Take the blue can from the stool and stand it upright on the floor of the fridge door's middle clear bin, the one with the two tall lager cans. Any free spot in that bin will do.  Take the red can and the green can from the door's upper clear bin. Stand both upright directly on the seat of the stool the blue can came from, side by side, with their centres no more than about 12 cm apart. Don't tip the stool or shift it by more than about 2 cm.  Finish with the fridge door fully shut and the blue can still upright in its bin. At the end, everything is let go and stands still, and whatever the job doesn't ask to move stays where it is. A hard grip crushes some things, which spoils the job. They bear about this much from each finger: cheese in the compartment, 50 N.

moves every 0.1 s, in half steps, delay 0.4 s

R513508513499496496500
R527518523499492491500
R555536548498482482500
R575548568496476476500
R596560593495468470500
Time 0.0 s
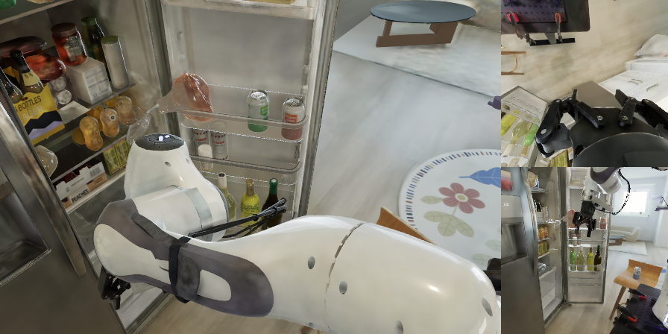C542 R448667341478596483419472448088e553586275

R606564608493464467500
R611568616492460462500
R612570618492460462500
R612572618491460461500
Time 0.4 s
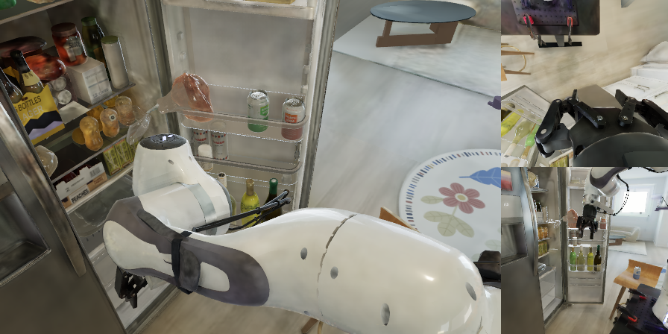C542 R456673347487597481421479442088e551586278

R612572618491458461500
R615572614491460461500
R616572613489460462500
R620572608490460463500
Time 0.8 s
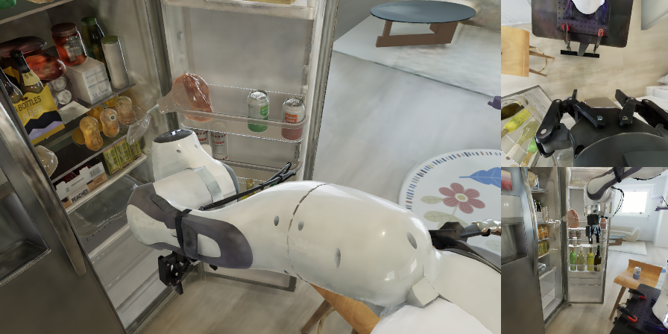C542 R474684362509597479430491429088e544586288

R622572607490462463500
R624574603492462465500
R622576604494462466500
R623582601494464466500
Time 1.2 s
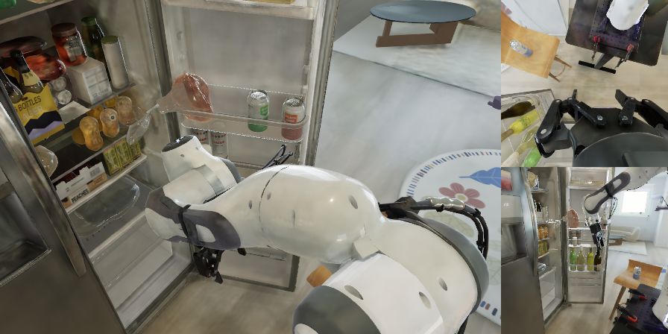C542 R493697378532593480445501417088e535589299

R624584599494464468500
R626586595494464468500
R629588593495466470500
R630588587495466470500
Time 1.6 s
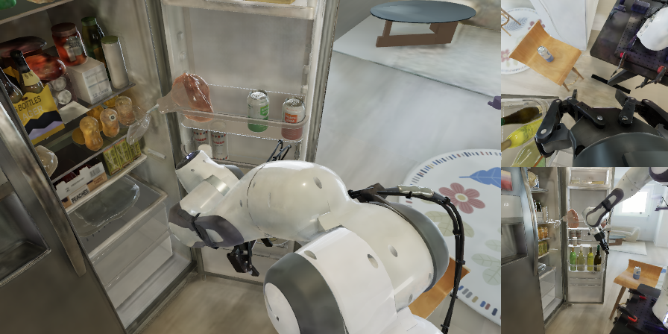C542 R513709391553584485462507408088e530593310

R632590581493466471500
R633592576493468471500
R634594570494468473500
R635596568494468473500
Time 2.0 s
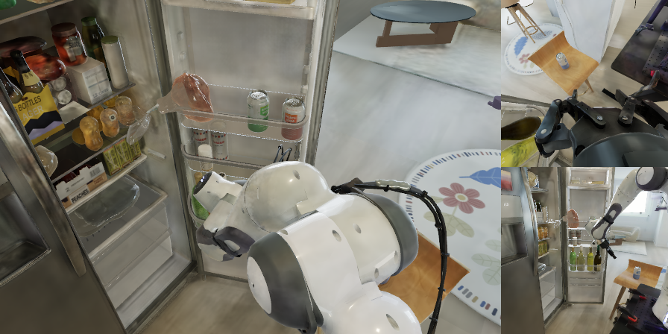C542 R536724405570572495482510402088e525600322

R635596568497470473500
R635598565497472473500
R636598567500474474500
R633600566500474474500
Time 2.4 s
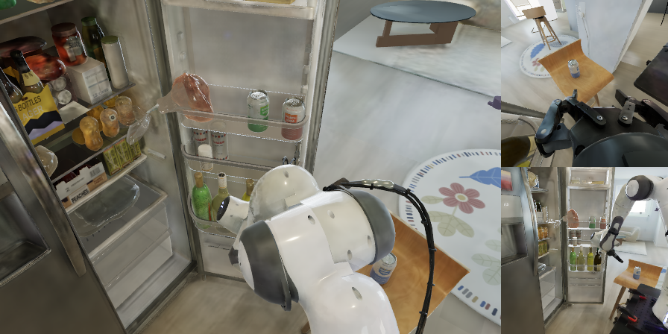C542 R557738414580560505500507400088e523609333

R632600567501474476500
R615590564502476477500
R599580560502478482500
R570560552503484486500
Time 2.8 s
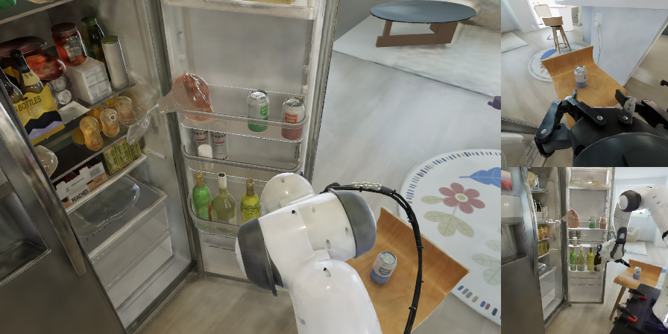C542 R575750420585550513514503401088e521619342

R548542545505486490500
R524524537506492494500
R510510530506494498500
R502504525506496501500
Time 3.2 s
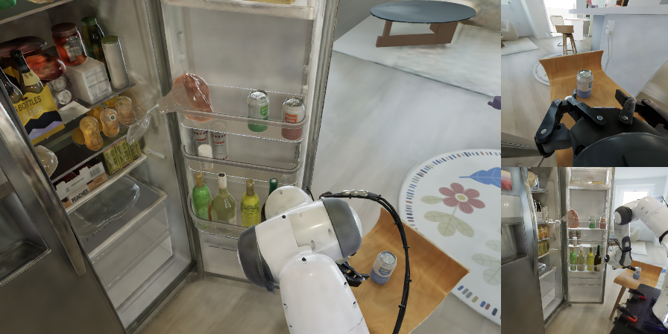C542 R593763425589541522525499403088e521634351

R501498521506498501500
R502498518
R503498515
R503500512
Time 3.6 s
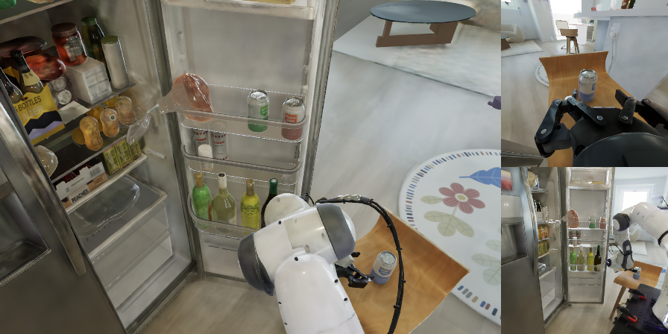C542 R598767428589537526529498404088e521641354

R503502508
R502504503
hold
hold
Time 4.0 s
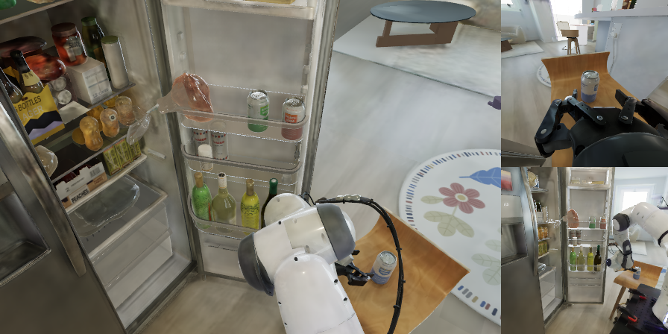C542 R598767430589537527529499404088e521641354

hold
hold
hold
R520506506
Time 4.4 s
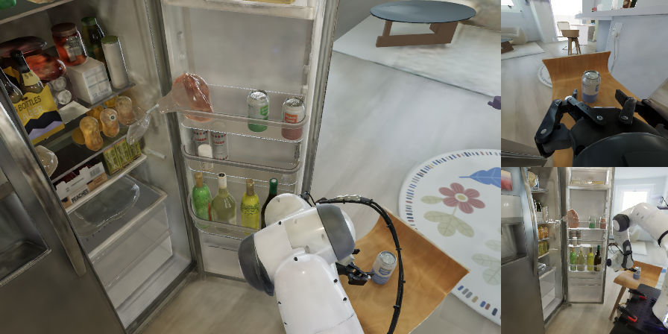C542 R598767430589537527529500404088e522642355

R540512514
R571522525
R596532533
R602540536
R601544537
R578540535
R558532531
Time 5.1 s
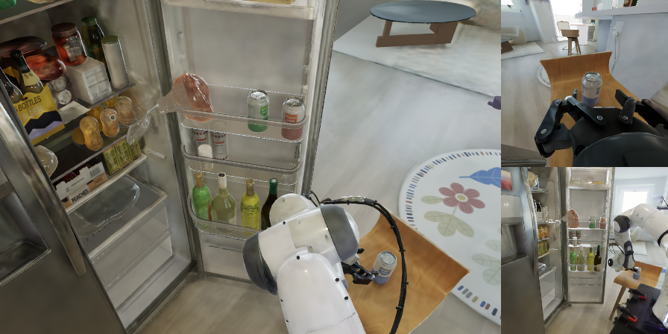C542 R604768432589537527529500404088e524644356

R529520526
R510510520
R498502516
R495498510
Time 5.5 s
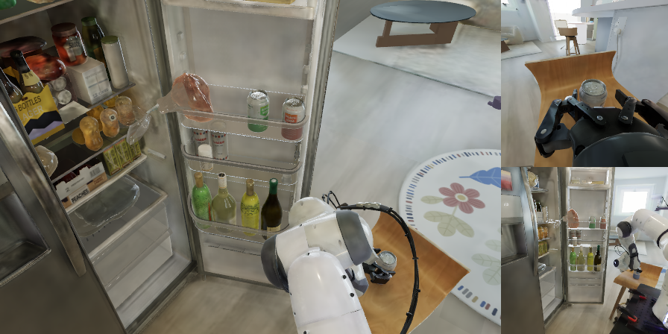C542 R619774435589538526528501404088e532652360

R495498508
R496498505
R497498502497498499460
R496498501497498499460
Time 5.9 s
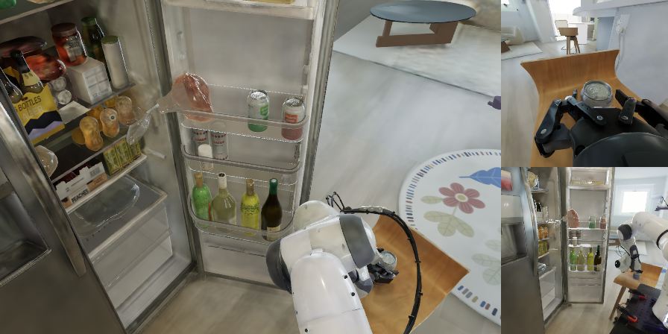C542 R622776438589537527528501404088e535656361

R497498499497498499460
R499496498497500499460
R499498498500500500460
R499498498500500500460
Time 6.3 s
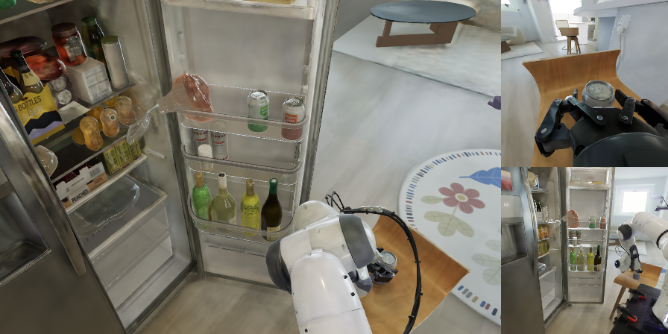C542 R622776438589537527529501404081e534656361

R499498498500500500460
hold
hold
hold
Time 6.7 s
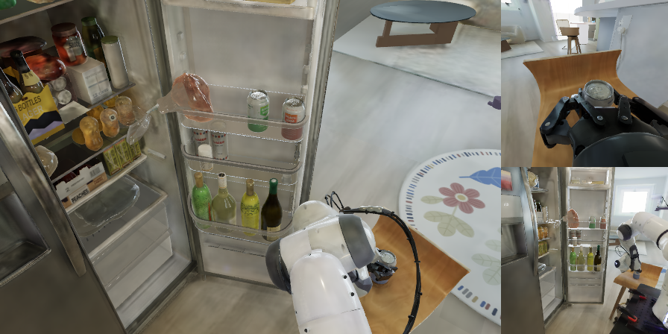C542 R622776438589537528530500404067e534656361

hold
R499498496
R499498496
R499498496
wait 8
R499476498
R498456497
R492412498
R488374500
R467336497502494499490
R447314489502490499490
R414318475502480496490
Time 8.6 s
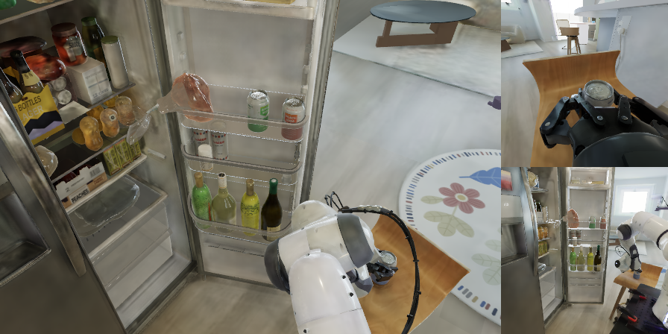C542 R622775437589537527530500404067e533653360

R387330461504474495490
R360352450507466493490
R347368444512462490490
R341378446516460487490
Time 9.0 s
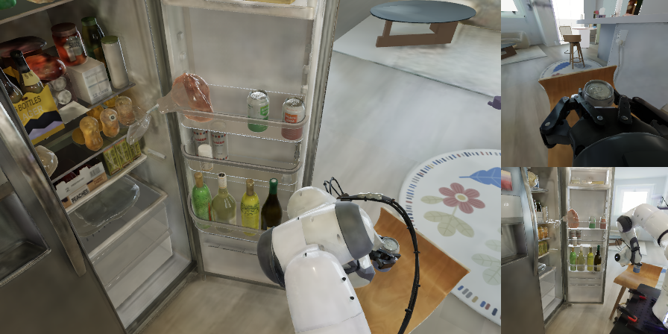C542 R618755439589535531532502405067e529639355

R340380449517460486490
R342378459517458486490
R344376465519458485490
R343374478520458487490
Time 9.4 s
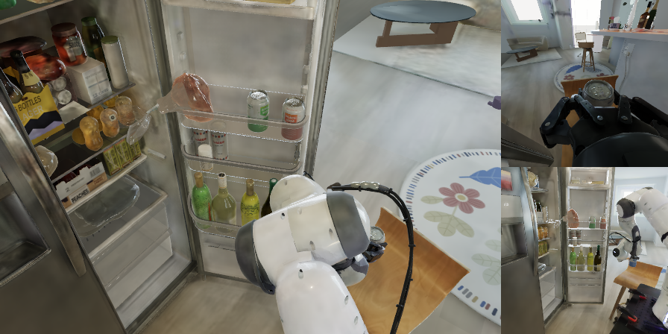C542 R598736434583531547549503413067e520620341

R343374485520460487490
R340376499521460489490
R338378507520460487490
R335380521518460488490
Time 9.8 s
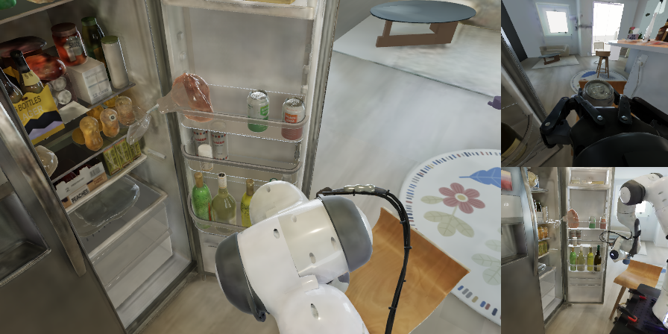C542 R569722426570521568569504428067e515606324

R333382530517462486490
R332384542519464485490
R333386551518464484490
R333392563518466484490
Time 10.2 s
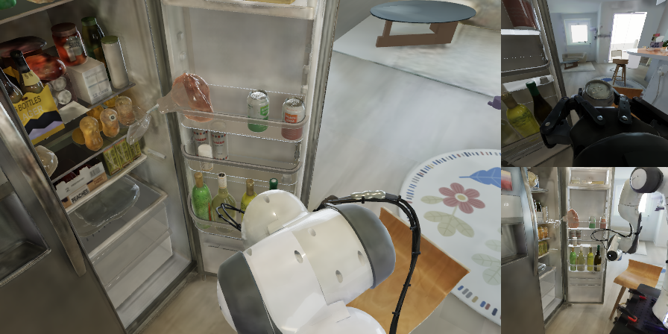C542 R544710424555513583583506444067e518598313

R334394575519468485490
R350402578519474485490
R366412577517478486490
R398432566516484487490
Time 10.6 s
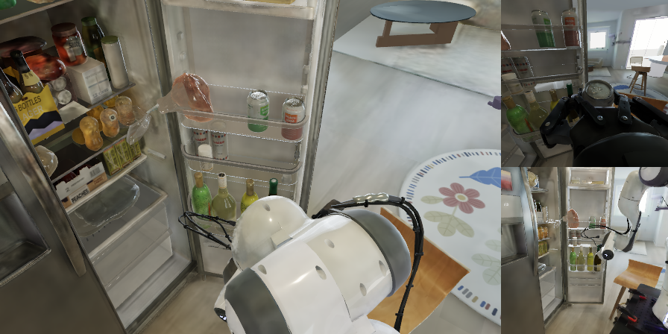C542 R522701427540507591591505460067e519595307

R419448559512488490490
R448464548511492491490
R464470540507496493490
R475474535507498493490
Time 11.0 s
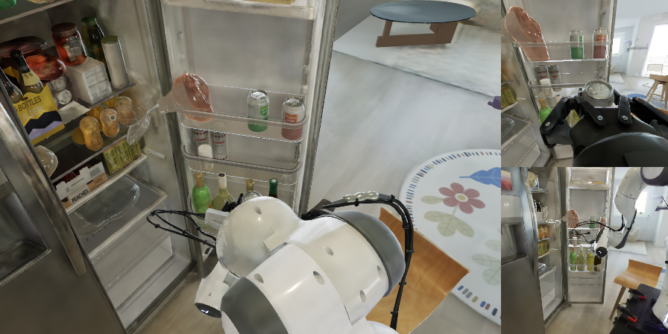C542 R502690434527500596596503473067e518595306

R477472531506498494490
R479472530506498494490
R479470530506498494490
R482474528507498496490
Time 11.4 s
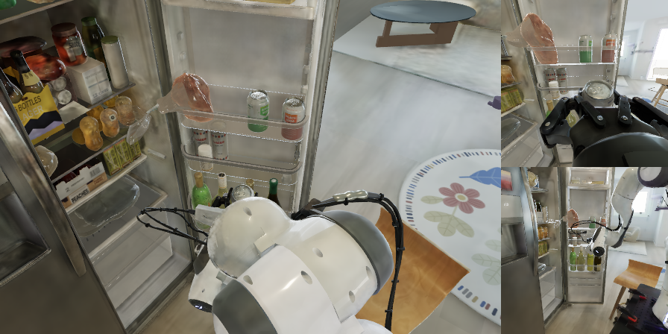C542 R496689436524498597597502476067e516596307

R490484521
R498494511
R501502504
hold
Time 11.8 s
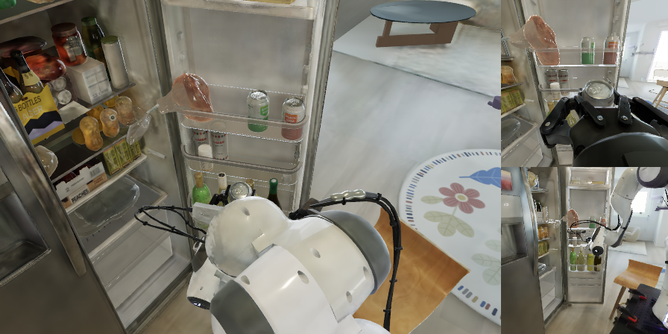C542 R494686438523496597597501477067e515597307

hold
R501498497
R502496496
R502496496
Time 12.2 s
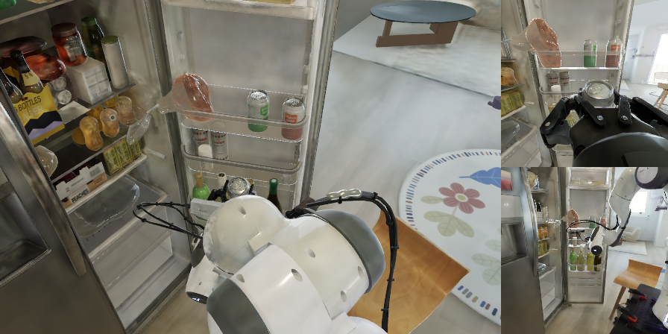C542 R493685441523494597597500477067e514597308

R502496496
R502496496
R502496496
R502496496
R502496496
R502498496
R502498496
R502498496
R502498496
R502500496
R504496507509500499490
R506492517517500496490
R508486538533500493490
R508488557547500488490
R508492578563500483490
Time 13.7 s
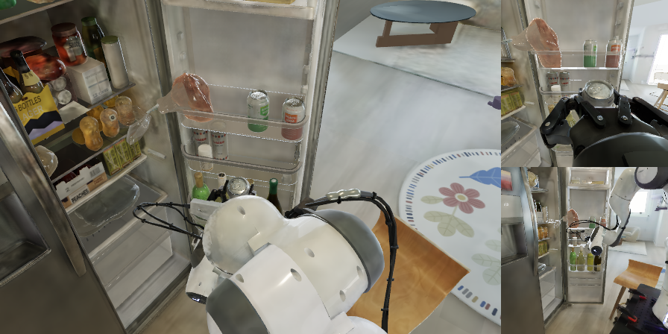C542 R493685441523494597597500477067e513598308

R503496596573498481490
R495502603574496478490
R489508605572496479490
R491522615560496482490
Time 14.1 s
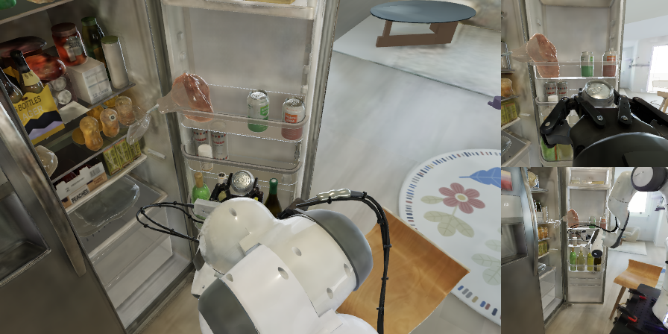C542 R497679443524477594597502476067e509601311

R499528623548496486490
R505542621531498492490
R508548614519500497490
R505550604501500502490
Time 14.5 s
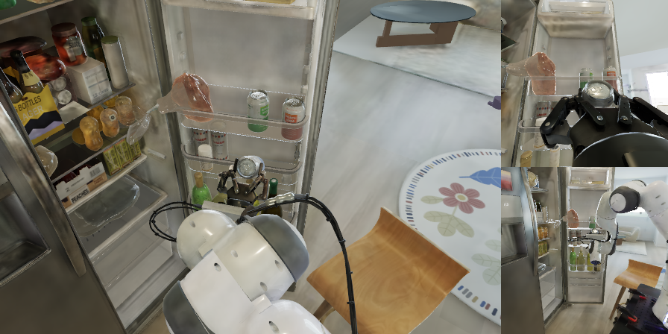C542 R500674455520444581597501476067e495619323

R501554597487498506490
R498550585472498509490
R496542574465498508490
R497536562459500507490
